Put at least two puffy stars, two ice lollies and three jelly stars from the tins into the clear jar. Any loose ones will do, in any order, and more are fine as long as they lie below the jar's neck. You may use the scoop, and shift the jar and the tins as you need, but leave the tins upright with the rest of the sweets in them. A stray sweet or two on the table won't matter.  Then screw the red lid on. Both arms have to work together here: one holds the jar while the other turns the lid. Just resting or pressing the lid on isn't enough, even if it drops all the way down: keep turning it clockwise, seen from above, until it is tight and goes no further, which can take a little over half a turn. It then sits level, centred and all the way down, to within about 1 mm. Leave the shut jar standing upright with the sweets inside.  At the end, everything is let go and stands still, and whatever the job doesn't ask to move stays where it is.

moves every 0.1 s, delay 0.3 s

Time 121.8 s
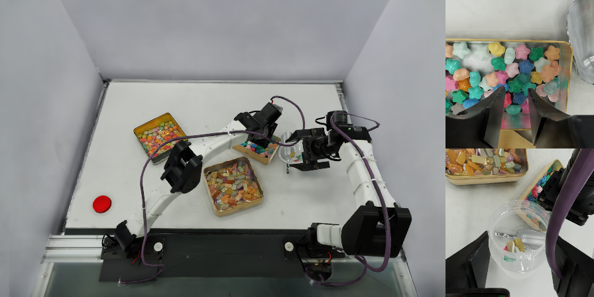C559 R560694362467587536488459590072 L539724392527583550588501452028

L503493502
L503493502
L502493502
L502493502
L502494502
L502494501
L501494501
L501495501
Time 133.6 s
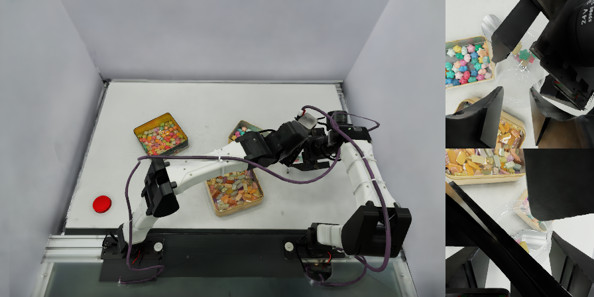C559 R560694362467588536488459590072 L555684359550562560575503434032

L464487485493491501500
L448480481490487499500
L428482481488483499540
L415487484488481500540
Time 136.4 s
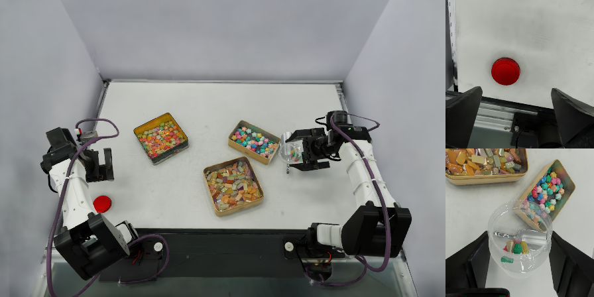C559 R560694362467587536488459590072 L394706340484592535597508523086

L503535488496502495500
L506526488497501495500
L508517491498501496500
L509513491498501496500
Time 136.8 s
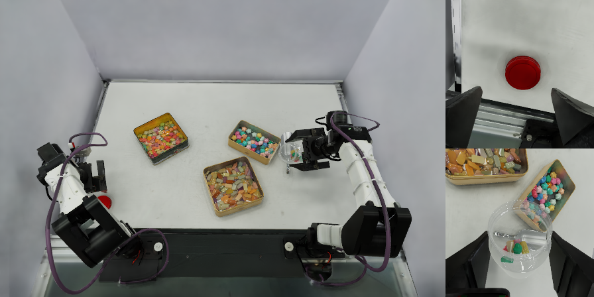C559 R560694362467587536488459590072 L388719335485595529596507525086

L510511491498501495500
L511511491497501495500
L512511490497500495500
L512510490497500495500
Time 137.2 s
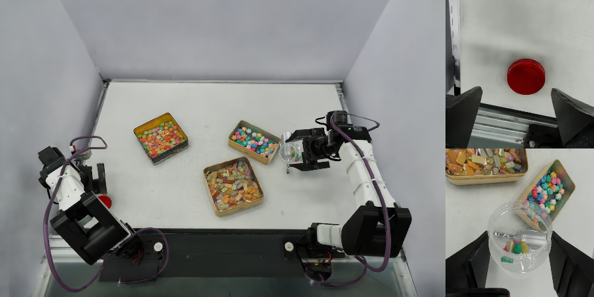C559 R560694362467587536488459590072 L387721335485594529597508524086

L511509491497500495500
L508504494498500497500
L505502495
L504501496
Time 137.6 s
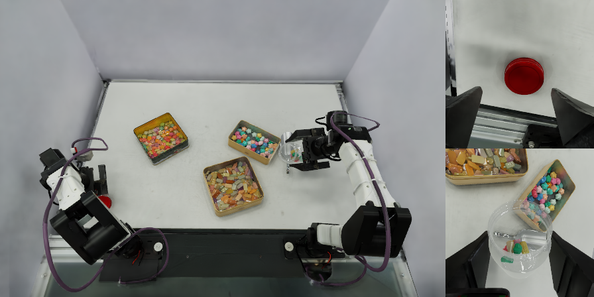C559 R560694362467587536488459590072 L388724333487595528597506524086

L503500497
L502499498
hold
hold
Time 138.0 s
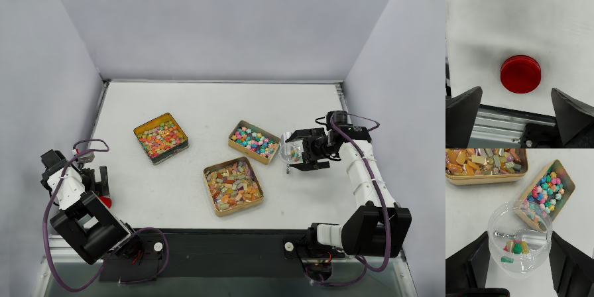C559 R560694362467587536488459590072 L389724333489596527597505524086

hold
hold
L496503504502500502500
L492506508504499504500
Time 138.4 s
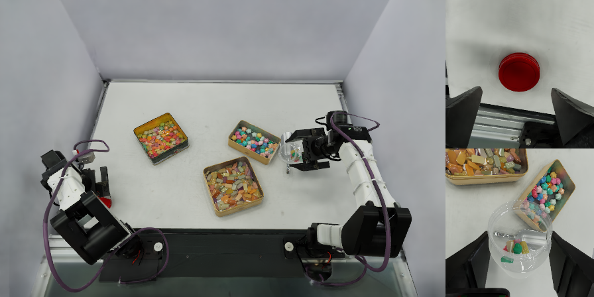C559 R560694362467587536488459590072 L390724332489596526597504524086

L495515506504500503500
L498521505503500503500
L499522504502500502500
L498520505
L496516506502499501500
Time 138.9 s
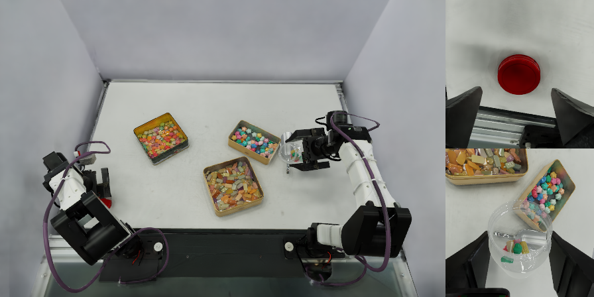C559 R560694362467587536488459590072 L390728331489596526597504524086

L496514505
L497511504501499500500
L498508504
L497505505
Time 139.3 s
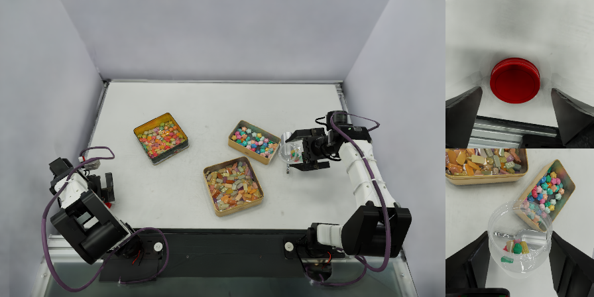C559 R560694362467587536488459590072 L391733331490596526597504524086

L497504505
L497503505
L498503505
L498503504
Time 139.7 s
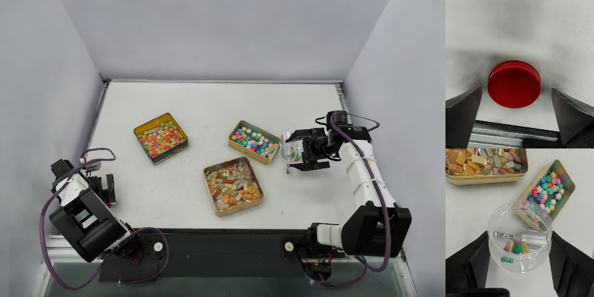C559 R560694362467587536488459590072 L392735331490596526597504524086

L498503504
L498502504
L499501503
L499500502
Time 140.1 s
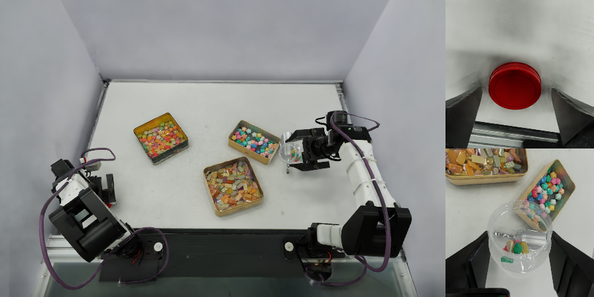C559 R560694362467587536488459590072 L391735331490596526597504524086

hold
hold
L501500500499500500460
L501500500499500500460
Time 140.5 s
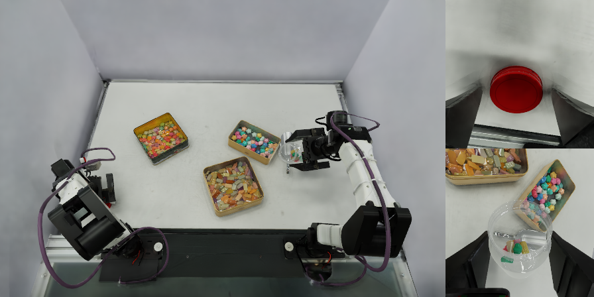C559 R560694362467587536488459590072 L391736332489596527597504524086

L501500499499500500460
L500500499499499500460
L500500499499500500460
L500500499499500500460
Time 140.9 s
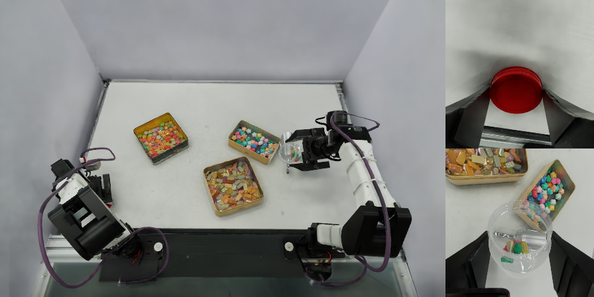C559 R560694362467587536488459590072 L391736332489596527597504524064

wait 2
L512490488494499495490
L524481477489498491490
L525459482491496492490
L519440492496495496490
L513429510503490500490
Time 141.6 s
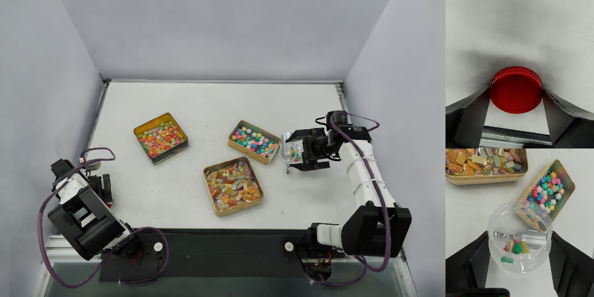C559 R560694362467587536488459590072 L392735331491596525597503525064

L513430518506485500490
L532446526506484495490
L547459533505485491490
L563470536505486487490
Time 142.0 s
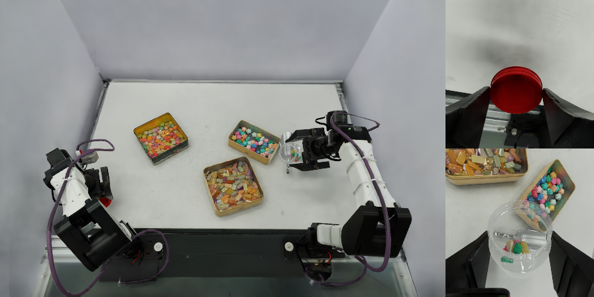C559 R560694362467587536488459590072 L396719332493597525596500529064

L569473536505484486490
L572474531506481485490
L573473527507480485490
L575471520509479485490
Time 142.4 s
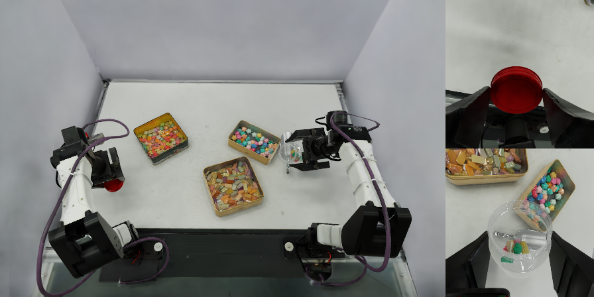C559 R560694362467587536488459590072 L415707344500595530593489536064

L575468518512479485490
L578464518515480484490
L579461520516480482490
L580460522516481481490
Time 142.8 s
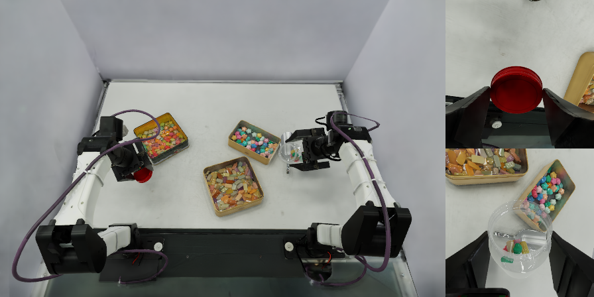C559 R560694362467587536488459590072 L440702348510594531587476544064

L582459522516481480490
L583460522515482480490
L585460521514483479490
L585459521514483479490
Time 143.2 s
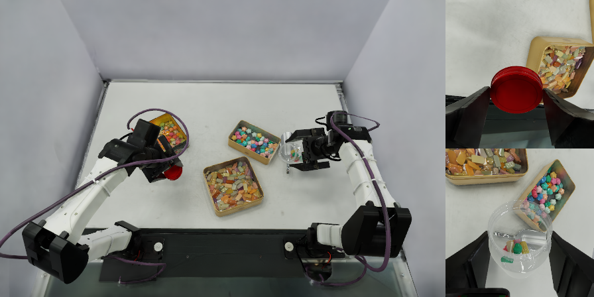C559 R560694362467587536488459590072 L463696348520590539580462547064

L585457520514483478490
L585456519514483478490
L584456518513484478490
L584456517513485478490
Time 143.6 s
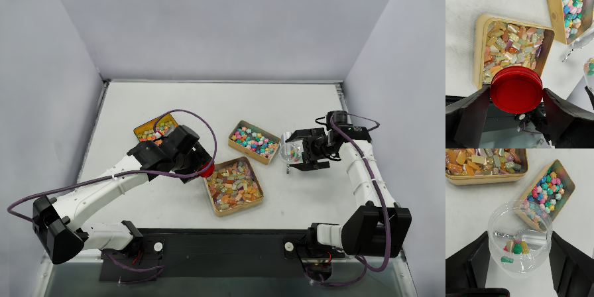C559 R560694362467587536488459590072 L490691348529584546570449550064

L584456515513486479490
L583458512512489479490
L582460510511492480490
L563473515509494484490
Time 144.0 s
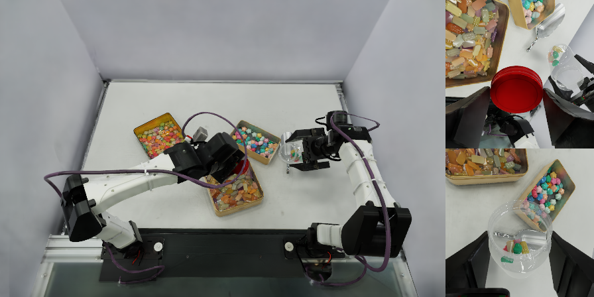C559 R560694362467587536488459590072 L521684348537575555556435551064

L546485521507494489490
L527494523506494493490
L520495523506495495490
L513490520506496495490
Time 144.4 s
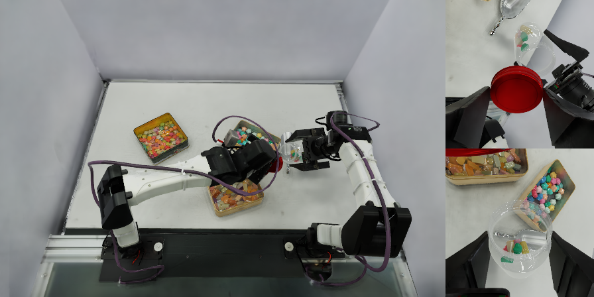C559 R560694362467587536488459590072 L541682348543569559548428550064

L510485518506496494490
L507480515506496494490
L505477515506496494490
L504478514506496494490
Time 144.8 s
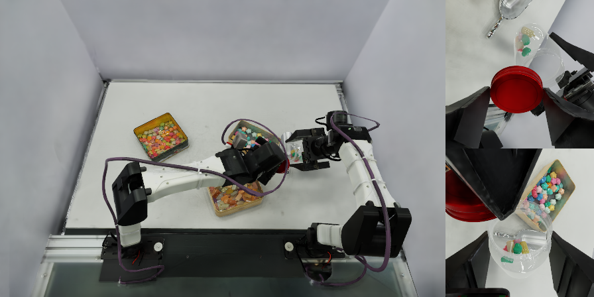C559 R560694362467587536488459590072 L547688350542569559548428551064

L503478514506497495490
L503479513506497495490
L503480513506497495490
L502482512505497496490
